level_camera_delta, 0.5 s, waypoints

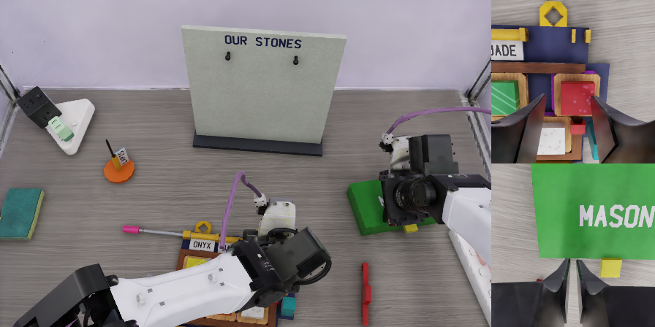R 284 788 388, -11 88 46, 98 2 18, 7. L 50 811 285, 8 81 58, 100 -3 -9, 48. Camera 861, 0 84 54, 100 -1 0

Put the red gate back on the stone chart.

R473476428483521498524 L468512493498502503499
